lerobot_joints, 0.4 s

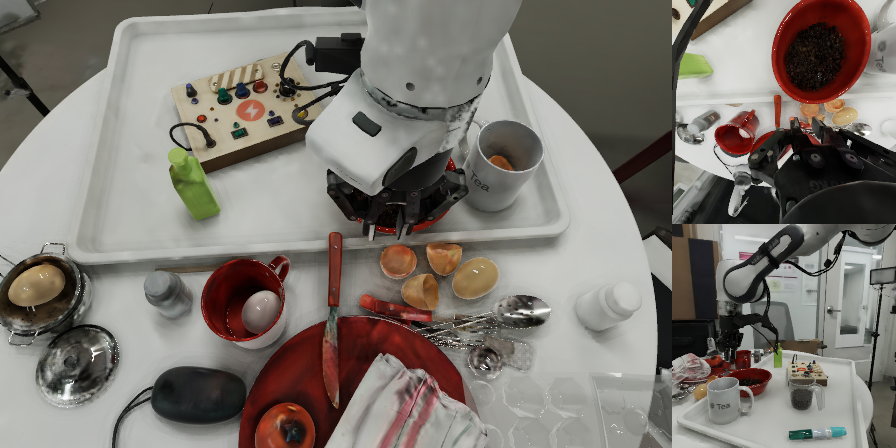R joints -7 65 13 -65 -20 133 10, 780 21 111, 9 -3 -100, 0 100 -3, 29. Camera 994 -33 546, -45 0 -89, 1 100 0
{"j1.pos": -6.6, "j2.pos": 65.4, "j3.pos": 12.9, "j4.pos": -64.6, "j5.pos": -19.8, "j6.pos": 133.3, "j7.pos": 10.3, "grip.pos": 33}

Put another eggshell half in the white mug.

{"j1.pos": -7.0, "j2.pos": 67.3, "j3.pos": 13.7, "j4.pos": -62.4, "j5.pos": -18.5, "j6.pos": 133.5, "j7.pos": 9.0, "grip.pos": 33}
